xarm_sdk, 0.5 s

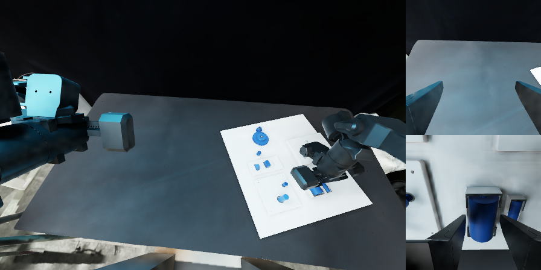R 318 -320 40, -16 -6 -98, 28 -96 2, 40. L 352 243 282, 77 -2 -64, -2 -100 0, 85. Camera 159 27 541, 54 3 -84, 4 -100 0
right.set_servo_cartesian([318.3, -320.4, 40.4, 179.1, 10.0, 16.3])
right.set_gripper_position(391)
left.set_servo_cartesian([352.4, 243.4, 282.4, 179.6, -50.5, -1.1])
left.set_gripper_position(844)

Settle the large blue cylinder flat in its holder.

right.set_servo_cartesian([295.8, -320.1, 116.4, 179.0, -3.6, 9.7])
right.set_gripper_position(386)
left.set_servo_cartesian([352.3, 243.6, 282.5, 179.6, -50.5, -1.0])
left.set_gripper_position(850)
